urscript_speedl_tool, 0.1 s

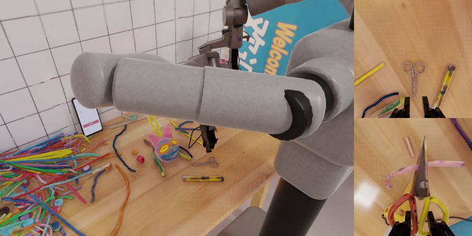R 235 506 951, 10 99 -5, -2 5 100, 25. L 97 563 594, 5 100 2, 25 1 -97, 19. Camera 645, 0 60 80, 100 0 0

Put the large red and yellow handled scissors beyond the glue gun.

speedl(in_tool([-0.110, 0.131, 0.075, -0.13, -0.02, -0.33]), a=5) # right
rq_move(255) # right
speedl(in_tool([0.000, 0.000, 0.000, 0.00, 0.00, 0.00]), a=5) # left
rq_move(186) # left
